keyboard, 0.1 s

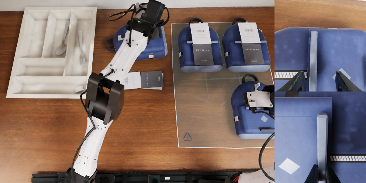R 448 804 213, 1 100 -1, -1 1 100, 9. L 12 791 532, -5 82 57, 99 -2 12, 37. Camera 896, -2 95 32, 100 2 0

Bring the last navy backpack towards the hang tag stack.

R> x9
